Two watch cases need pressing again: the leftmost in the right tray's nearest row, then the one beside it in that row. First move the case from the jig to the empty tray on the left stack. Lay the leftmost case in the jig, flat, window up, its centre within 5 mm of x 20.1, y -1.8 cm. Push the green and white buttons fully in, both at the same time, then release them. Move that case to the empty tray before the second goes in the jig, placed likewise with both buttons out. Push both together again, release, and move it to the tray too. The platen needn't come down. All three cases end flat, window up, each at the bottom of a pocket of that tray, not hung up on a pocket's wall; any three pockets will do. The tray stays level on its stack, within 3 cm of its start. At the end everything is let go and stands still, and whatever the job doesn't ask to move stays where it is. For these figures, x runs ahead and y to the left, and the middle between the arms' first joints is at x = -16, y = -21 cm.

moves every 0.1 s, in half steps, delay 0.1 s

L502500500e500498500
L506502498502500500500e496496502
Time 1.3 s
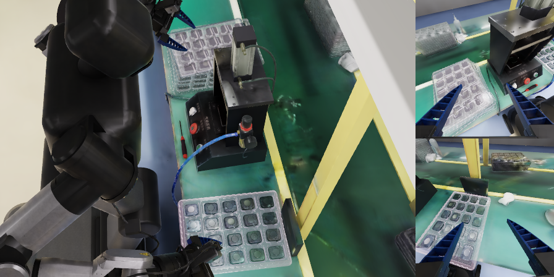C557 R515793340575558533541499409102e400725319 L485765521579559482477502403102e386740488

L512504493504502498500e492490504
L517506489504504498500e488484507
L521508485506504498500e485480511
L525510479506504496500e482476509
L523516473506504496500e478472509
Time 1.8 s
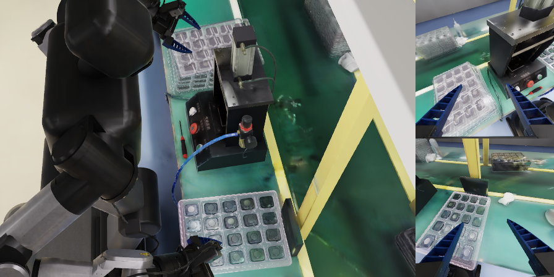C557 R515793340575558533541499409102e400725319 L490765519581557484475507403102e384737489

L522520465506504496500e479468511
L520522459504506496500e477464513
L518524453502506496500e479460515
L511526447500502494500e477458513
L503528442498502494500e477456511
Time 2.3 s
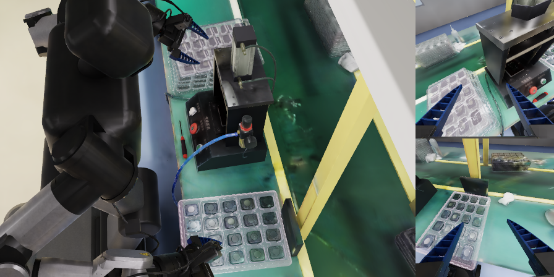C557 R515793340575558533541499409102e400725319 L496769510584552484473513404102e379729492

L495530438496500496500e479454511
L489526439496498496500e481452511
L479526439494496498500e481450511
L471524443492492498500e485450511
L465522448490490499500e486450509
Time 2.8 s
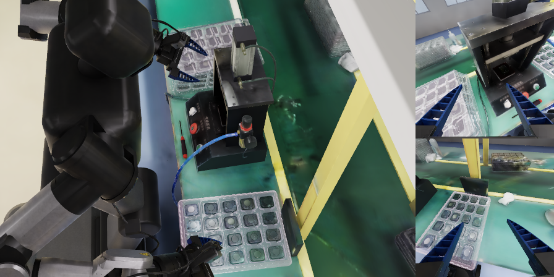C557 R515793340575558533541499409102e400725319 L495775495587546485477511403102e374717495

L457520452490490503500e488452509
L454516460490486503500e490452509
L454514466492484504500e492456506
L453512472492486504500e494460506
L453510480492486506500e496464504
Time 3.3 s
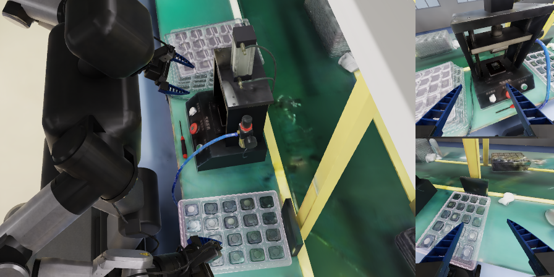C557 R515793340575558533541499409102e400725319 L485778486589546493490504401102e371705498

L455508484494486506500e498466504
L461506488494486506500e498472504
L467504490496490506500e500478504
L476502493498492504500e500484504
L484502497e500490502
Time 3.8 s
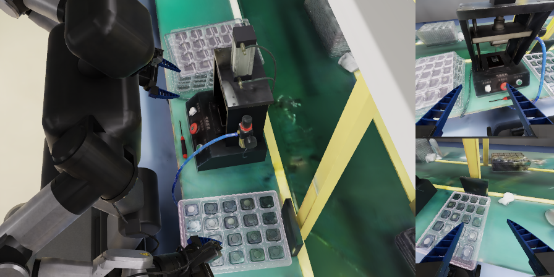C557 R515793340575558533541499409102e400725319 L476779483587549501501500400102e371698499

L492502496e500496500
L496502498
hold
hold
hold
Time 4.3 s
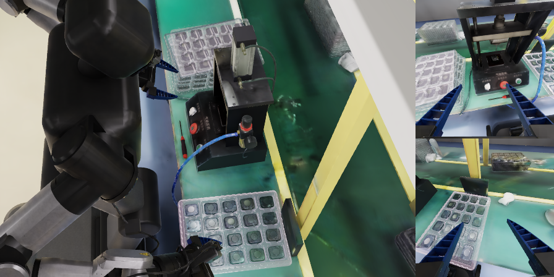C557 R515793340575558533541499409102e400725320 L474779483587550502502500400102e371697499

R495508510494502496460 L504504496500498500460
R489514521487502491460 L510506493500498498460
R488514531497502486460 L515506489498498496471
R489514527507504486472 L515506489500498498490
R491518515510502493485 L519508487500498498500
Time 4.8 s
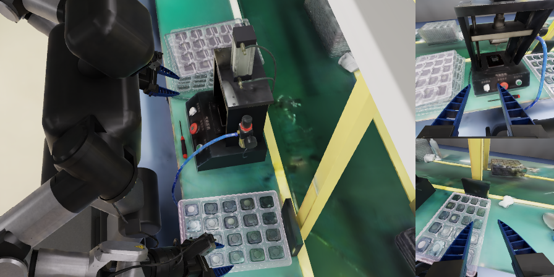C557 R514794344580552529539492408053e398726324 L476780482587549504504500400060e370702497

R492512506510498497495 L525508483500498496500
R500504502520500495500 L531512480500496494500
R504502498532506496500 L535514478500494492500
R506500492536522506500 L541516474498494492500
R504500492537530516500 L543518474498494492500
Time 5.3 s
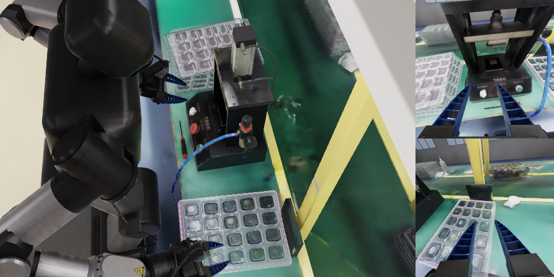C557 R513796346583543536535510407043e399726323 L483784477589545507507501400059e371714492

R498502508525522519500 L547518474500494492500
R497508516513514521500 L547520474500494494500
R497510526507504520500 L549518473500496492500
R496512534501494518500e627438367 L549518475500496492500
R498520540497490522500 L549518481500496494500
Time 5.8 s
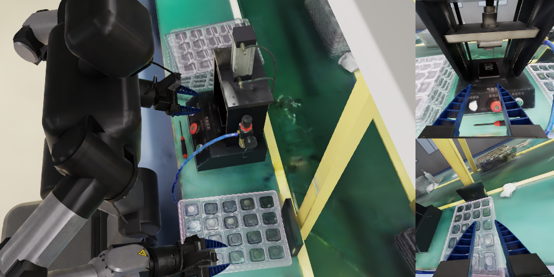C557 R514797347581551528513530406043e412717303 L494789471591540511512500401059e376730484

R500522546495488524500 L549518483500496494500
R507522550491484524500 L546516490500496494500
R509522552491484524500 L544516496
R509522554489482523500 L544516502502498496500
R505522556487482523500 L548514507
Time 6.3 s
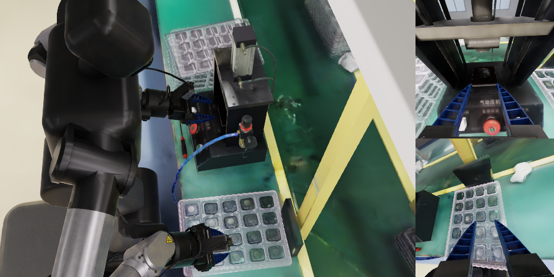C557 R513805357563571531515528405043e445712290 L505794468592536514515499401059e384742480

R493522562485486527500 L547514510
R484524569483488529500 L545512510
R470522580483490529500 L536510506500498496500
R460522580483494529500 L530508506
R450522583483498527500 L524506505
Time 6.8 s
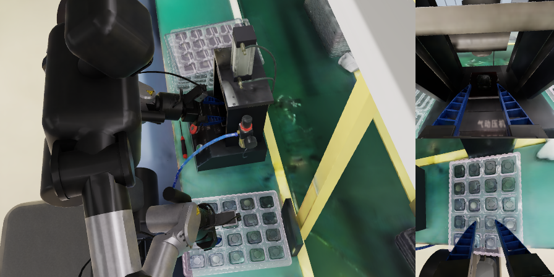C557 R507813371537590522517516403043e467722298 L515798470593535515517499401059e393749479

R444522577481500527500 L520504505
R440520575483502527500 L516502503
R444518569483502523500 L514502503
R453516553487502519500 L512502503
R464512540491502513500 L512502503
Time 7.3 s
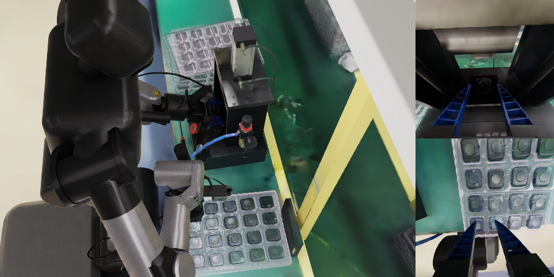C557 R492819388514599505513503401043e476742319 L519800470593534515517499401059e396751479

R483506517494502506500 L508500502
R494500508 L504498502
hold
hold
hold
